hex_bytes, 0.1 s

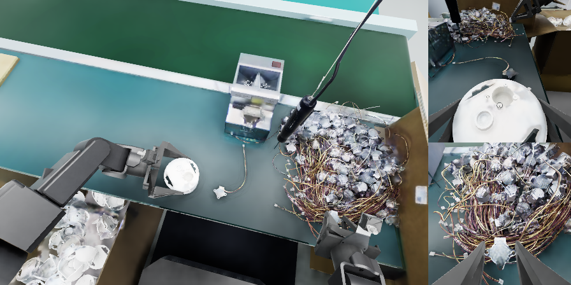R 282 544 44, 23 59 78, 96 0 -28, 36. L -85 564 155, 94 31 -14, -14 -1 -99, 90. Camera 619, 0 92 40, 100 0 0

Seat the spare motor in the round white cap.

8147A87FF8387F17D6B398008008008008008002E7
